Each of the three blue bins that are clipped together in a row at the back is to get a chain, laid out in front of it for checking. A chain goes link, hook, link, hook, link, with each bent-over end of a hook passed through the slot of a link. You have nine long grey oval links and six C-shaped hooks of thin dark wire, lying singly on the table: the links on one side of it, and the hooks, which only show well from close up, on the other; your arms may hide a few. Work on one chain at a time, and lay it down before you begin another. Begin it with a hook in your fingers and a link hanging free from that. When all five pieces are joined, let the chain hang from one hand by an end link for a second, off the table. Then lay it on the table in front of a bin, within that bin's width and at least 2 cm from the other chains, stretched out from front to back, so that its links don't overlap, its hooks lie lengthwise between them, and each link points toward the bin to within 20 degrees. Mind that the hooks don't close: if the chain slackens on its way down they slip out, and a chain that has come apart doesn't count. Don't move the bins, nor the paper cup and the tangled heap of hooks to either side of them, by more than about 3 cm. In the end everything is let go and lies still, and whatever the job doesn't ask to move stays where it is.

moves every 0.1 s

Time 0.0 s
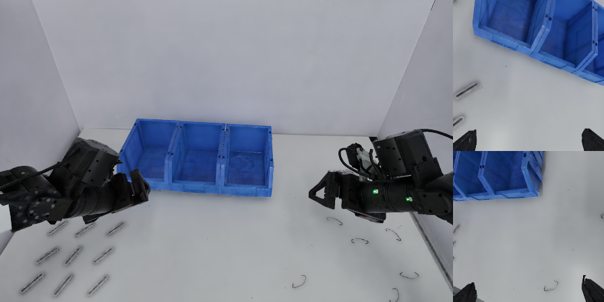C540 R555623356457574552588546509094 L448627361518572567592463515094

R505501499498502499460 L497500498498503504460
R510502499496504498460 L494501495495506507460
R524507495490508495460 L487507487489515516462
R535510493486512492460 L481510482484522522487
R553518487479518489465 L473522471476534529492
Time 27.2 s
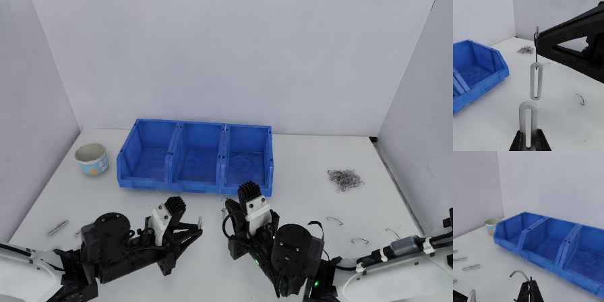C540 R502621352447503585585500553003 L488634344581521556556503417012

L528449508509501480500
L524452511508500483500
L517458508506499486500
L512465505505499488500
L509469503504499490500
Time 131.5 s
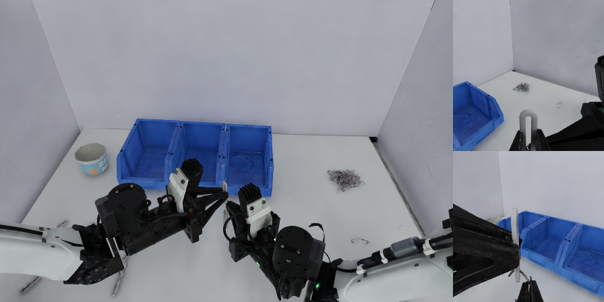C540 R502622352446503584584499554003 L500611350583502556556500417012

L499497498
L499497498
L498497498
L498497499
L499499499
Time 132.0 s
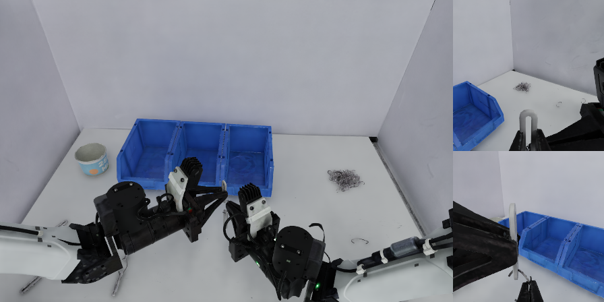C540 R502622352446503584584499554003 L500610349583503556556500417012

hold
hold
hold
R500500500500500500507
R500500500500500500507
R500500500500500500505
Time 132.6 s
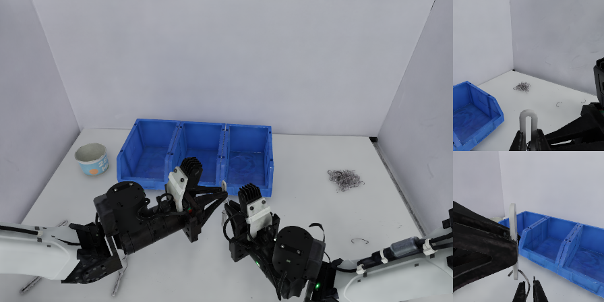C540 R502622352446503584584499554009 L500610349583503556556500417012

hold
hold
hold
R502500498 L500499500
R503500496 L500497500
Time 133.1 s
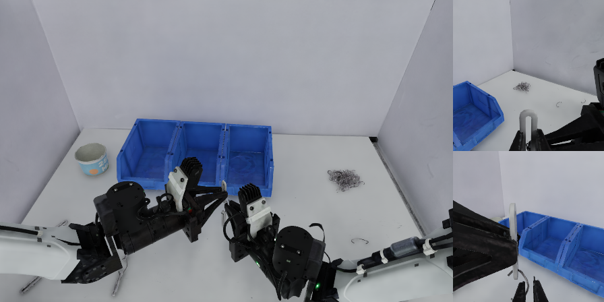C540 R502622351446503584584499554009 L500610349583503556556500417012

R505500494 L500497500
R506498494 L500497500
R506498493 L500497500
R505498492 L500497500
R508498487 L500497500
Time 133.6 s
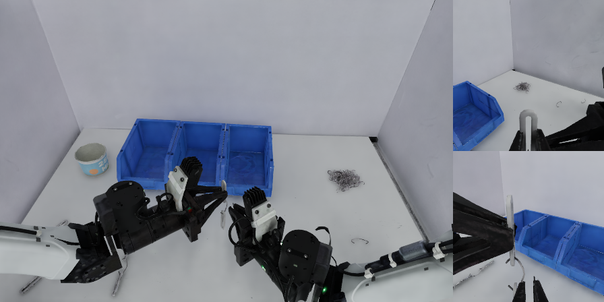C540 R504623349445504584584499555009 L500610349583503556556500417012

R512498484
R522498480501502500500
R528497478501503499500
R533501489501505491506
R533505501502506483506
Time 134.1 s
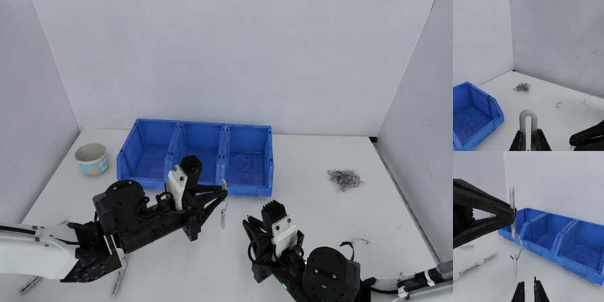C540 R512621341444504583583498556012 L500609349583503556556500417012

R531516524500507469505
R530531540498507455500
R534544557494505443500
R531546563490502437500
R538546559484496437500
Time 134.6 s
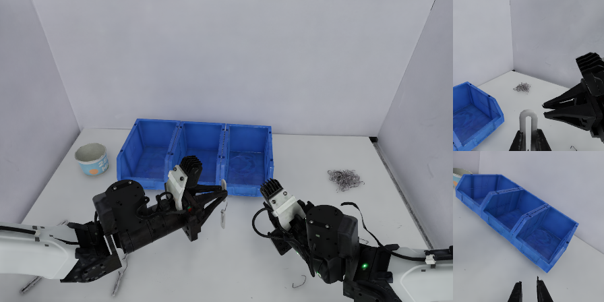C540 R525626360460527588578461548015 L500609349583503556556500417012

R546552553479493436500
R559562541471490439500
R567565531466488442500
R575563516460485449500
R579558506457484456500
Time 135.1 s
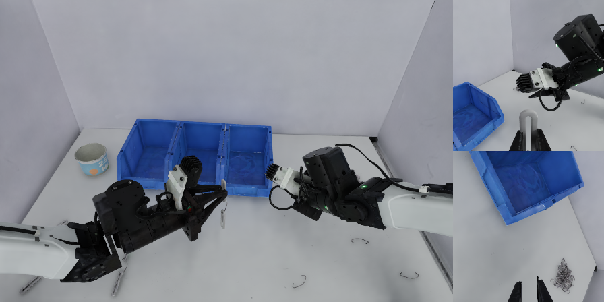C540 R545638378484564575546437563015 L500609349583503556556500417012

R582556491454482465500
R583555480451482472500
R578553468450482481500
R572550462451482487500
R557546459456484494500
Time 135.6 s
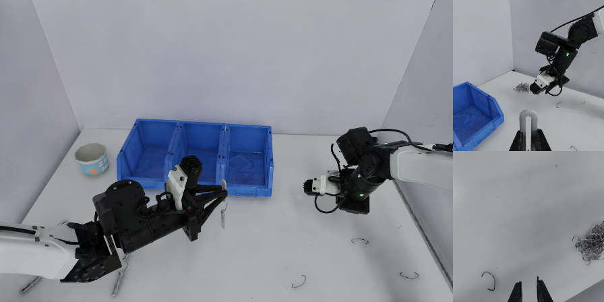C540 R579655379503595531519469593015 L500609349583503556556500417012

R546543459462485498500
R528535465471488500500
R516529473478491502500
R507520482486493502500
R502516487490495502500
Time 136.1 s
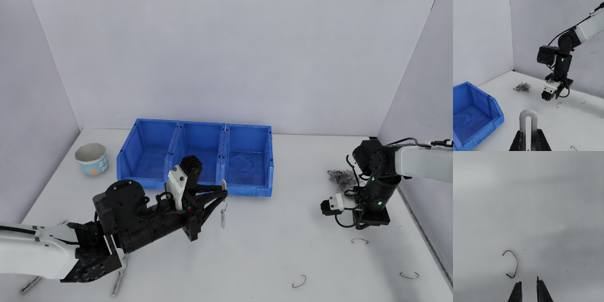C540 R589665372502600507509492599015 L500609349583503556556500417012

R502511489492497501500
R502510489492498500500
R503510488491499500500
R503510488491499500500
R503510488492499500500
R503509489492500500500
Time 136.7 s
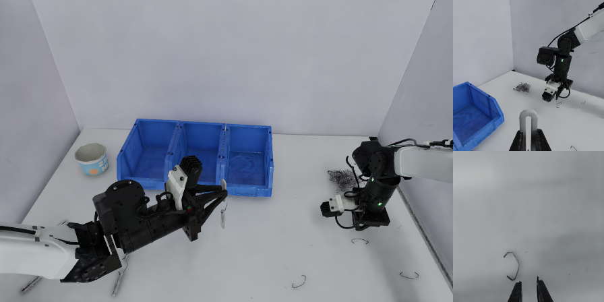C540 R589666371502600506507494600015 L500609349583503556556500417012

R503507490493500500500
R503504492495500500500
R501500496
R500498500
R499498502
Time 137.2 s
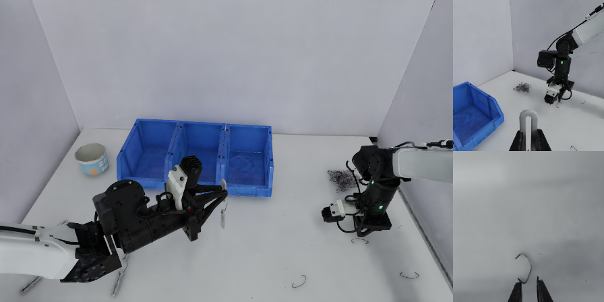C540 R590669368502600500507500600015 L500609349583503556556500417012

R499498503
R499498503
R500499502
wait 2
R501503501
R502507500
R503514500
R505521500
R505523498
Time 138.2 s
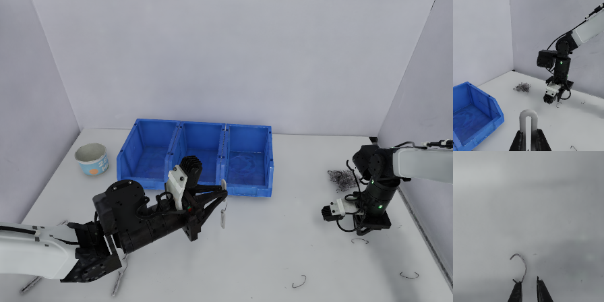C540 R590669370502600501507499600015 L500609349583503556556500417012

R504523495
R502516496
R501511497
R501509496
R501509495
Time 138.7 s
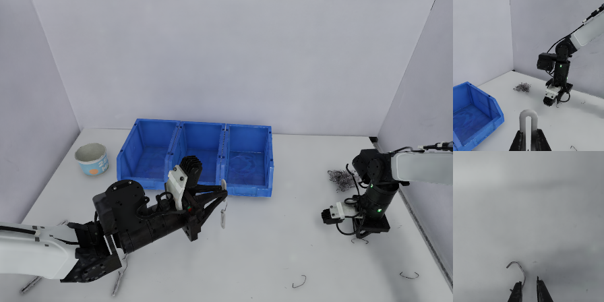C540 R591672370502600501507498600015 L500609349583503556556500417012

R501509494
R501509494
R502508494
R501505497
R501502499
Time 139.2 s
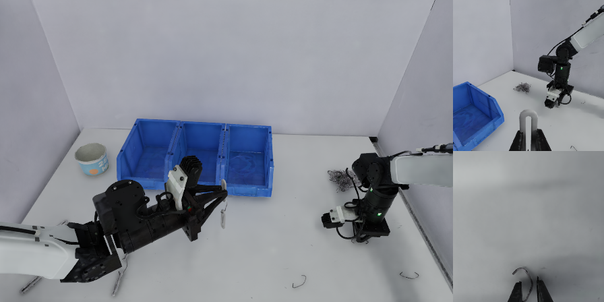C540 R591674368502600500507500600015 L500609349583503556556500417012

hold
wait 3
R500501500
R500503500
R501505501
R501507501
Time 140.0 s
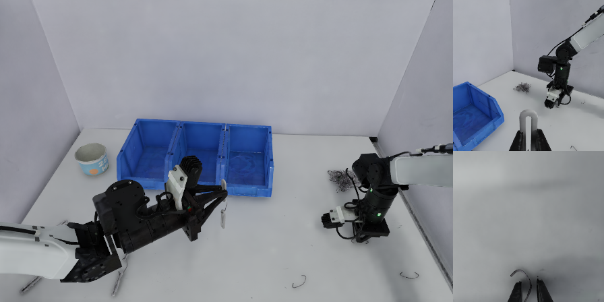C540 R591675369502600500507500600015 L500609349583503556556500417012

R501505501
R500503501
R500503500
R500503500
R500503500499499500491
R500503500499499500491
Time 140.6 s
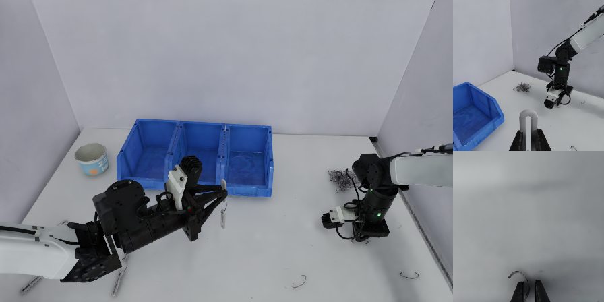C540 R591675369502600501507499600007 L500609349583503556556500417012

R500503500499499500495
R500503499
R500503499
R500503500
R500503499
R500503499
R500503499
R500503499
R500503499
R500503499
R500503499
R500503499
R500500499
R500498499
R496489502502501499500
R491481505505502499500
R477465512513504500500
R465450519521506500500
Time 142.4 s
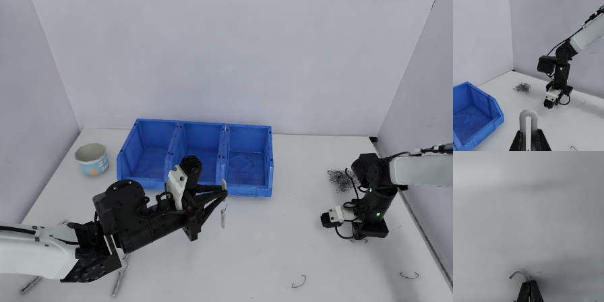C540 R589674370501600503508497600003 L500609349583503556556500417012

R443432527533510503500
R430422531541513506500
R421420528546518514500
R417420525548521520500
R416419516546523531500
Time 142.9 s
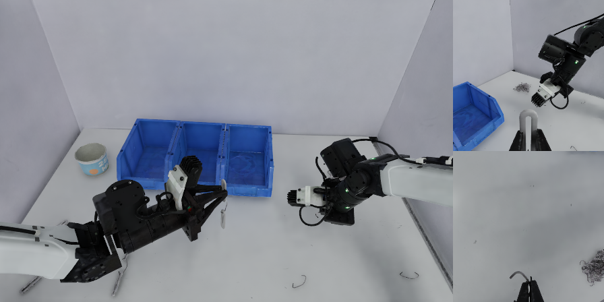C540 R561653374493590543517459590003 L500609349583503556556500417012

R415414510546523539500
R418408497543523550500
R422402487540522558500
R430397473533519567500
R438392464529516574500
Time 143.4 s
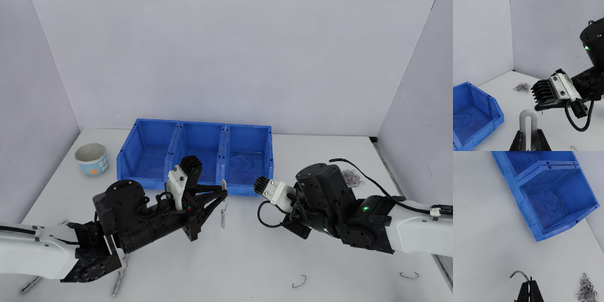C540 R533636365468562572549445568003 L500609349583503556556500417012

R449394462522513574500
R457397463517511573500
R465408476512509564500
R472420485508507556500
R479437499506507542500
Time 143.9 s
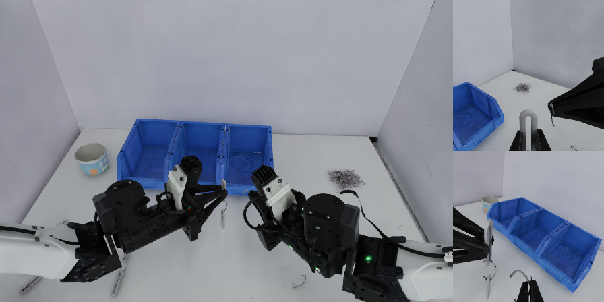C540 R512612351444518581579482558003 L500609349583503556556500417012

R480454509504506531500
R483461512504505522500
R484458510504504519500
R491456507505503517500
R495458504505503516500
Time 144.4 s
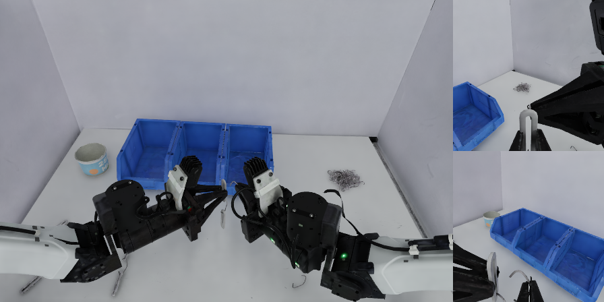C540 R506611354445512582582491556003 L500609349583503556556500417012

R498462503504503514500
R498465501504502513500
R498465500504502513500
R499466500504502513500
R499466500504502513500
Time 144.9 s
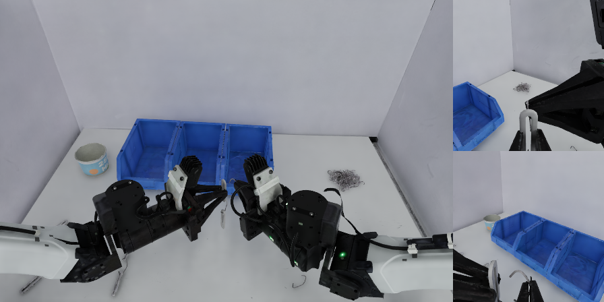C540 R506609354445510583583494556003 L500609349583503556556500417012

R500468500504502511500
R501477500503502508500
R502486499502502505500
R501494498
R501496498
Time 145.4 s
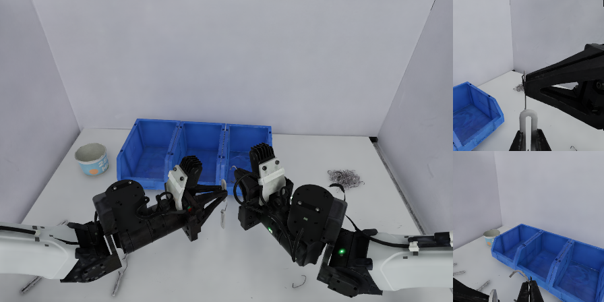C540 R506603355447503585585499553003 L500609349583503556556500417012

R500498498
hold
hold
R501500499 L501501501
R501500498
R501501498 L503501502
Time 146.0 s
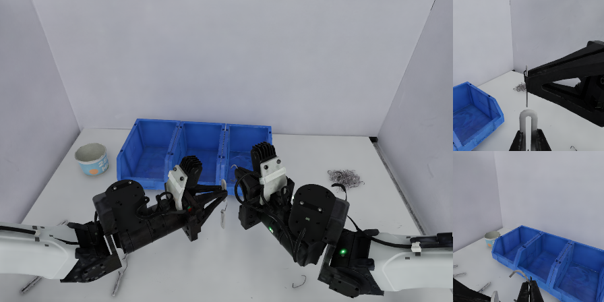C540 R506601355447501585585500553003 L500609349583503556556500417012

R501503499 L505500503
R501505499 L507500504
R501506500 L508499506
R500506500 L508496505
R500506500 L507495504
